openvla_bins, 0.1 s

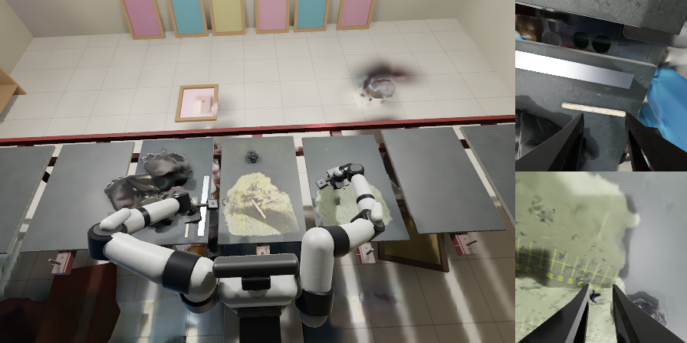R 376 72 1332, 3 52 86, -38 -79 49, 22. L -266 200 1170, 3 53 85, 22 83 -52, 39. Camera 1196, -2 -52 -85

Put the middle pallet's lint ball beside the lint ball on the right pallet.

125 125 123 128 127 129 77 128 128 128 128 128 128 112
